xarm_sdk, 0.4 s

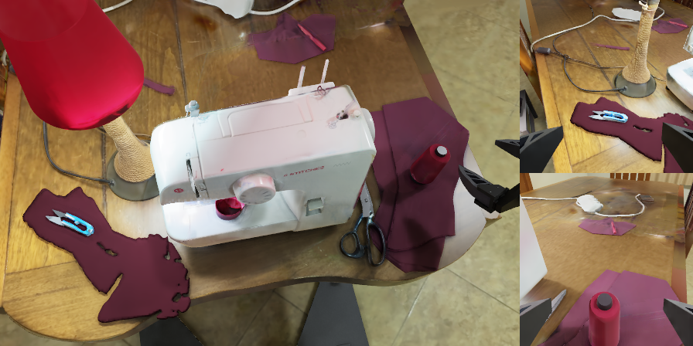R 344 -430 185, 84 35 -42, 38 -92 1, 89. L 259 412 274, 75 -33 -57, -39 -92 1, 90. Camera 106 3 796, 42 -8 -91, -18 -98 0
right.set_servo_cartesian([344.1, -429.9, 185.2, 179.0, -64.9, 23.5])
right.set_gripper_position(842)
left.set_servo_cartesian([258.9, 412.3, 273.5, 179.1, -55.4, -22.3])
left.set_gripper_position(850)

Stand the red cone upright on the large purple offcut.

finish()
